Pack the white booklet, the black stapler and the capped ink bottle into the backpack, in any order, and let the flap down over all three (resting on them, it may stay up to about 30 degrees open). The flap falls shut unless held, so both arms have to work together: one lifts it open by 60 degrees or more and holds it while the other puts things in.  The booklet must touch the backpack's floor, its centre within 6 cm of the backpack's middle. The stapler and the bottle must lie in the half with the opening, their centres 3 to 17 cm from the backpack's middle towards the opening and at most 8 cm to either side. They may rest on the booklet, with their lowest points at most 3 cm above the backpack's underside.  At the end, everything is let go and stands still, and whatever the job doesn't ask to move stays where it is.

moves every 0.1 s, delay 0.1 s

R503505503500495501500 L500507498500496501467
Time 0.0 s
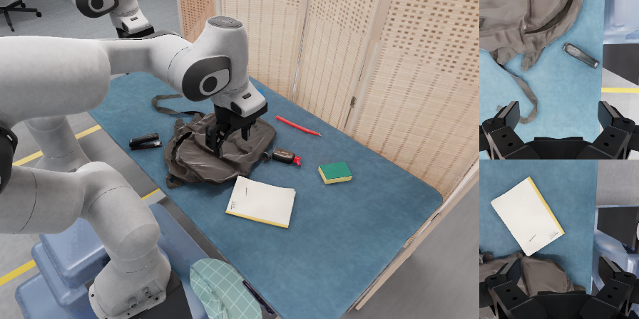C547 R497662409502600498427501432085e407579330 L415663504501600501424501435085e325579425

R506509506499490503500 L500515495501492503467
R513521513498478506500 L499534489502481506469
R520533521497468509500 L499553484503472509483
R527545529496457513500 L497573480504462512500
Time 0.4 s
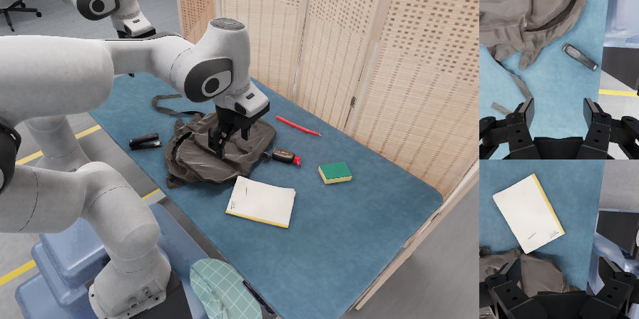C547 R498665411500600499440500420085e413577333 L416667501498600503433500425052e328578425

R534554535494450515500 L496586478503456514500
R538558537493447516500 L496592477503453515500
R541560539492445515500 L498594475502451515500
R542560539492444515500 L500588476501454514500
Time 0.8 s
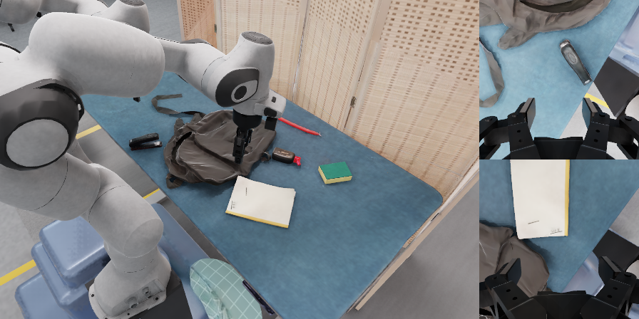C547 R506679419488599493488492401085e431572347 L414690494482598505472500404052e339575428

R541559539492444515500 L501583476500457512500
R541558538493444514500 L502566481498466509500
R540557538493444514500 L502552486498473507500
R540556536493444514500 L503531493498483505500
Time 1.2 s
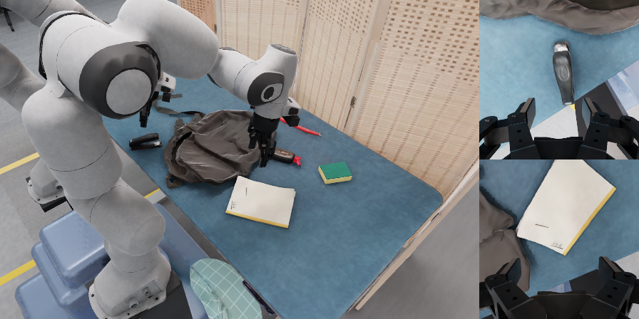C547 R516695430483596480545490411085e451574370 L413711487471596498509501400052e355571438

R539555535493444515500 L504516498499491503500
R535552533493447514500 L504507502499496501500
R533548532493451513500 L503504503
R526538525494462511500 L502504503
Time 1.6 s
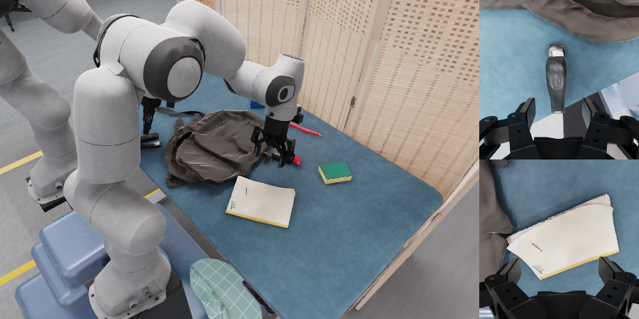C547 R526710439486593467586495449085e464583388 L414714487470595495516500401052e361571444

R521528518495471509500 L501504502
R514516510496483506500 L501504501
R509507504497491503500 L501504501
R505501500498495502500 L501504500
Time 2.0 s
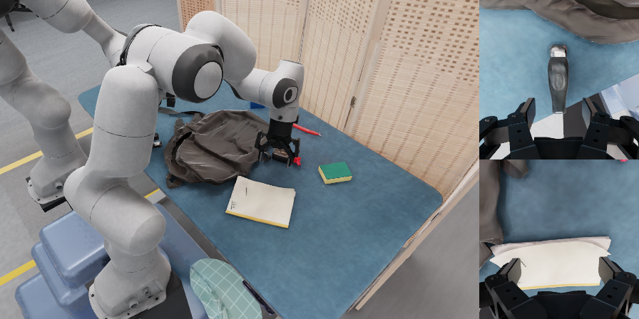C547 R530718444488591461595499470085e469591396 L414714487470595495517500401052e361571444

R503499499498497501500 L501503500
R502500498498498501500 L501502500
R501500498498498501500
R501501498
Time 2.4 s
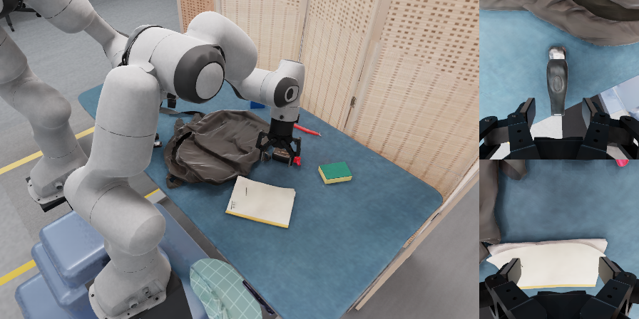C547 R531717444489591460596500472085e470591397 L415715487470595494517499402052e362571446

R501502499
R501502500
R501503501
R500502501
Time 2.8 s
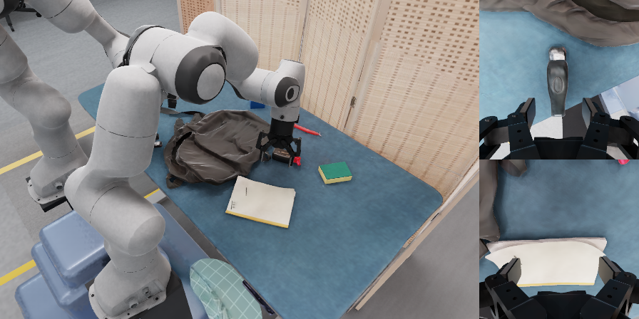C547 R531717443489591460596500473085e470591397 L415715487470595494517499401052e362571446

hold
hold
hold
hold
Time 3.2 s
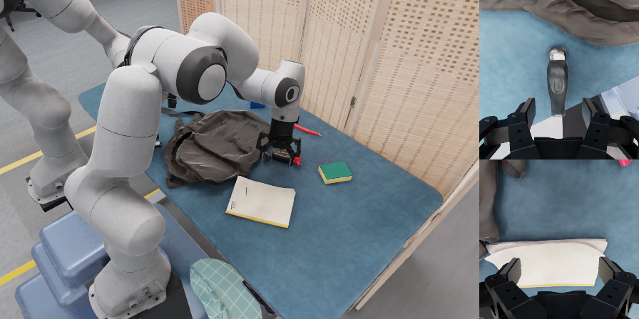C547 R531718444488591459596500473085e471592397 L415715487470595494517499401052e362571446

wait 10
R499505497
R497511495
R495523490
R493535486
R494543483
R494545482
R496539484
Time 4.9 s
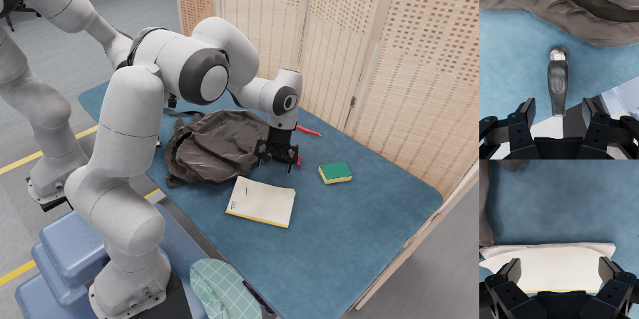C547 R529727440488590459596501474085e472594398 L415715487470595494517499401052e362571446

R497532486 L498500500
R499525489 L498500499
R499521491 L498500499
R499518491 L498500499
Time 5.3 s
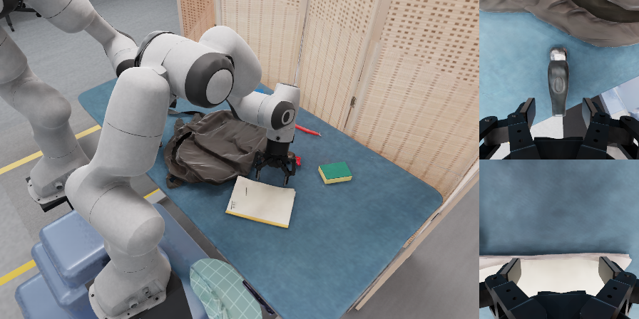C547 R528735436488590458597501474085e474596400 L415715487470595494517500401052e362571446

R499516491501503498500
R500513484501505498500
R500510477501508498500
R500509465501512498500 L499502500
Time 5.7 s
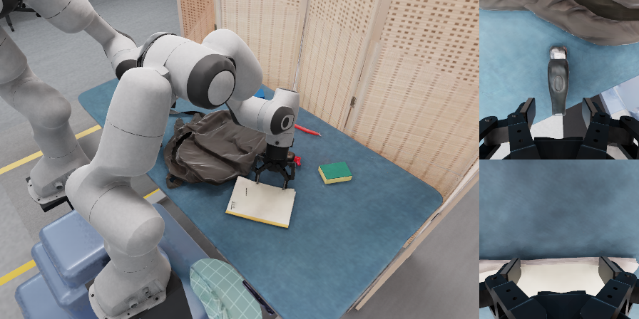C547 R528737434487590459596501472085e475596399 L414715487470595494517500401052e362571445

R497508453501516499500 L499504500
R493508444501518499500 L496512500
R488506442502520500500 L494520500
R484506442502521500500 L492530500
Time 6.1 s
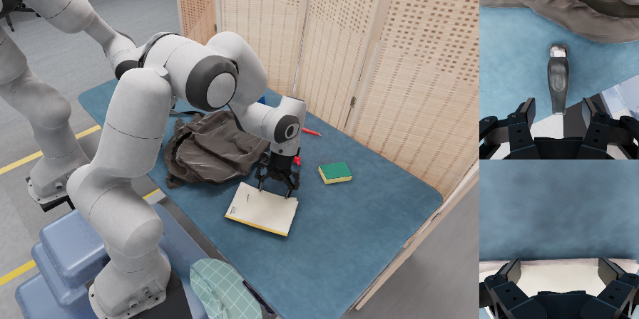C547 R530737422483590459592499460085e476594395 L413716487469595495517501401052e362571446

R480506443502522500500 L491538499
R476506445502522499500 L492541498
R473506447502522499500 L495541496497498500500
R470506448502522499500 L499535496496498500500
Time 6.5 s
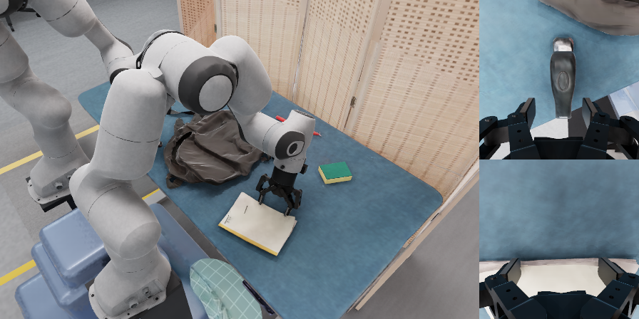C547 R527737407476590463583499444085e476590389 L408723487469595499516504401052e365571449

R468506449502522499500 L502529496496498500500
R467506451502521499500 L505521497496498499500
R467506456502520499500 L506516499496498499500
R469506464502517499500 L507512500497498499500
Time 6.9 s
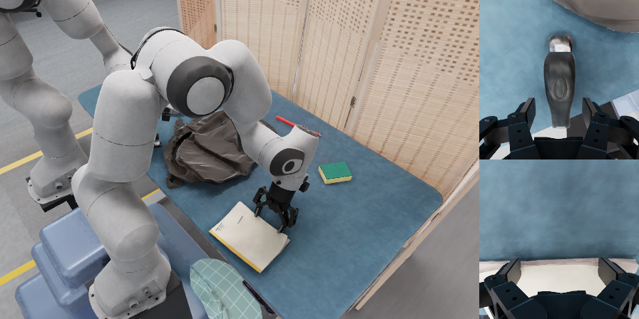C547 R522737394470590468572499430085e475587383 L407728486468595497516502401052e368572455

R472506471502515499500 L507510501497499499500
R474506477502513499500 L507510501497499499500
R477506481502511499500 L507510501497499499500
R479506483502510500500 L506510500497499499500
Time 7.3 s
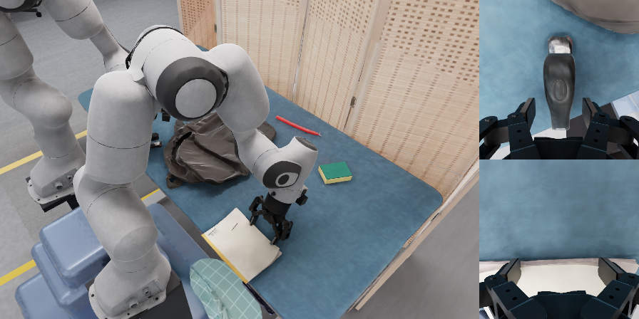C547 R517737387467590472564499424085e474584379 L408728487469595497516502401052e369572456

R480506485501509500500 L505509499497499500500
R482506488501508499500 L503507498
R483506489501508499500 L502505498
R483506489502508499500 L501502498
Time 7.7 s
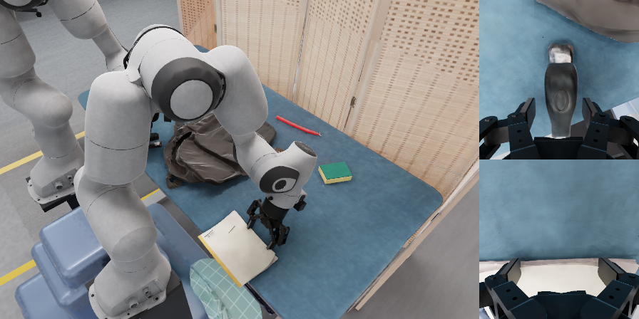C547 R515737384466590473561499421085e473583378 L409730487469595494517500401052e371573459

R483506488502508499500
R484506489502507499500 L499497500
R485506491501506499500 L498496501
R487506493501505500500 L498496501
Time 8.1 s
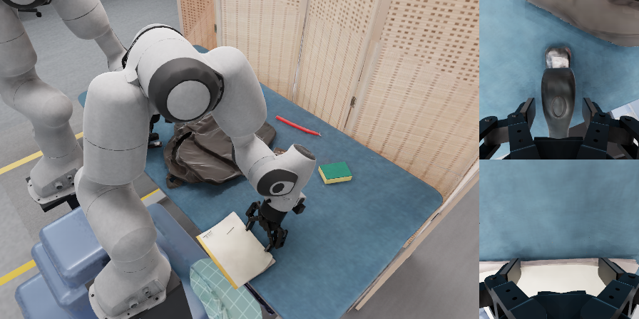C547 R514737382466590474559499419085e472583377 L409731486469595493517499402052e372573461

R488506495501505500500 L498496501
R489506495501505499500 L498496501
R489506495501505499500 L498496501
R489506496501505499500 L498496501
R489505496501505499500 L498497501
R489505496501505499500 L498497500
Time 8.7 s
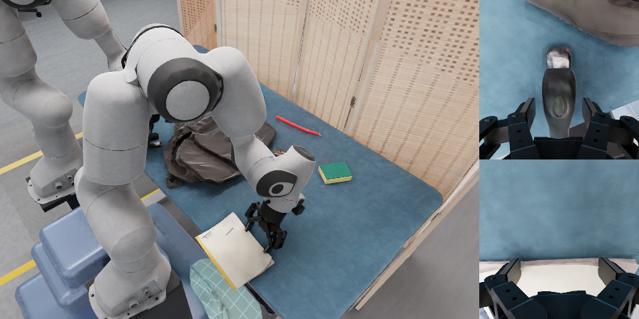C547 R514737382465590474559499419085e472583376 L410731487470595494517499402052e371573461

R489505496501504499500 L497498499
R489505496501504499500 L496499498
R489505496501504499500 L496500497
R489505496501504499500 L498500498
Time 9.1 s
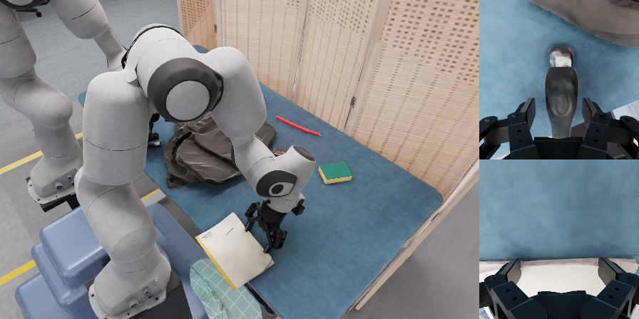C547 R514737382465590474559499419085e472583376 L409730487470595495517500402052e371573460

R490505496501504499500
R489505496501504499500
R490505496501504499500
R490505496501504499500
R490505496501504499500
R492502497501504499465 L501500499500500500460
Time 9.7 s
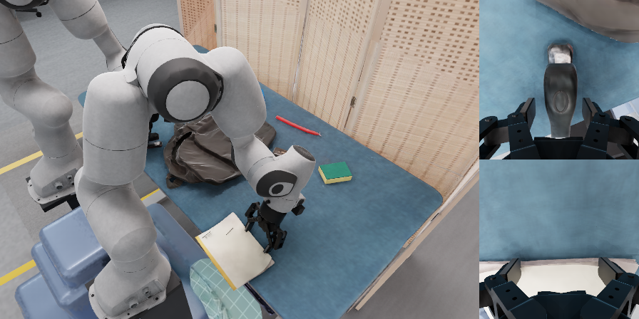C547 R514737382465590474559499419085e472582376 L409730487469595495517500401052e371573460

R495499498501504499465 L501500499500500500460
R500487501501504499466 L501500500500500500460
R502477504501504500482 L501500500500499500464
R501466510504506503500 L500500500500499500474
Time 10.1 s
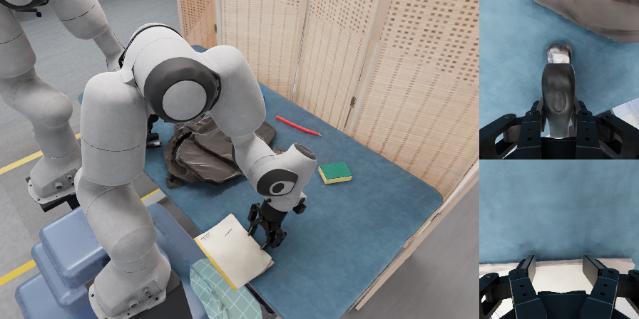C547 R514735382465590475558500419050e470581375 L409730486469595495517500401026e371573459

R500456516507509504500 L500499500500499500474
R490455527516516509500 L500493500500499500474
R479458535523520513500 L500486500
R468467542530525518500 L501473500500501500490
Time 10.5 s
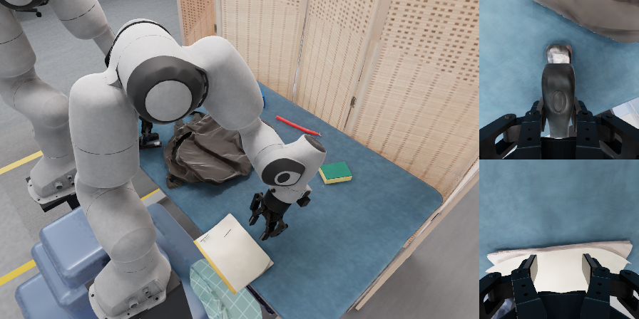C547 R512723389456589488548512413050e466578371 L409730486469595495517500402026e370573457

R462475545534528521500 L503462501500503499490
R460481548536529522500 L507457505500512499490
R459485548536530523500 L512455508500520498490
R458488547534530522500 L518462512500532498490
